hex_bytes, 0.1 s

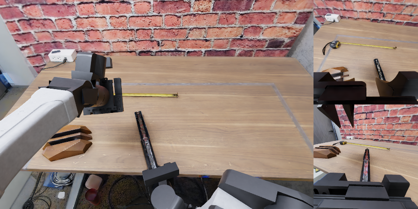R -20 615 275, -30 21 93, 95 -1 31, 34. L -164 451 408, -2 71 70, 100 -4 7, 67. Camera 624, -1 72 69, 100 2 0

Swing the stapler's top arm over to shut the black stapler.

81882D855800800800FFF81F86E89B8257E17DE31D
